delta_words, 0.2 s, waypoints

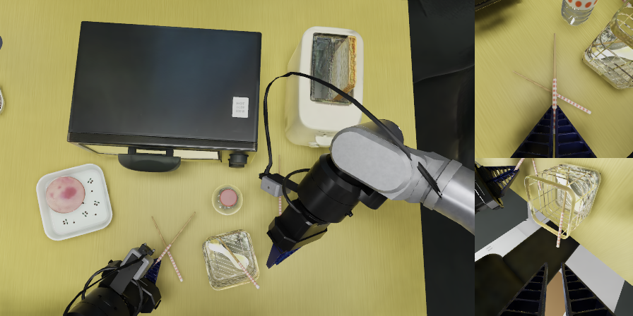R 94 699 -84, -44 67 -59, 74 65 19, 21. L -140 822 -101, 39 81 43, 82 -9 -56, 5. Camera 872, 4 99 15, 100 -4 0

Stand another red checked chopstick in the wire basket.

R right 7 up 4 away 6 tipaway 4 ccw 8 tipleft 4 open 1 L right 8 up 15 away 5 tipnear 2 ccw 2 close 5
